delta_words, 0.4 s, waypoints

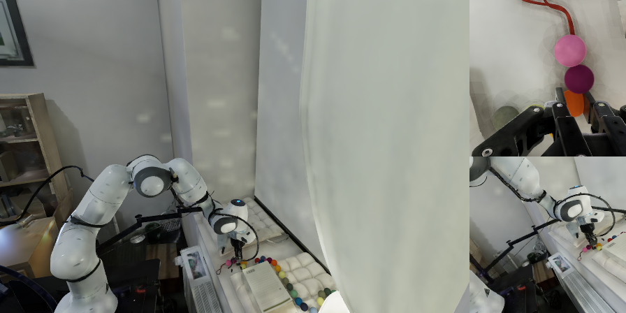R 16 881 861, 1 100 0, -11 0 99, 21. Camera 896, 0 34 94, 100 0 0

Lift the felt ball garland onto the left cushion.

R left 5 up 4 near 19 ccw 18
